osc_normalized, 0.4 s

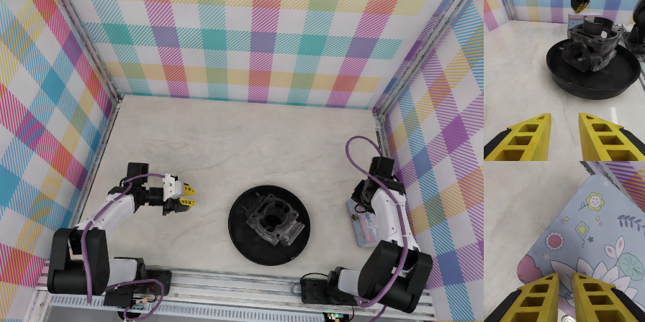R 274 -414 101, 22 -26 -94, -67 -74 5, 11. L 243 152 132, 16 -92 -35, -99 -17 1, 24. Camera -90 -10 1000, 48 1 -88, 5 -100 1

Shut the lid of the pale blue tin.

[-0.008, 0.017, -0.076, 0.001, 0.011, 0.006, 0.77, 0.000, 0.000, 0.000, 0.000, 0.000, 0.000, 0.49]
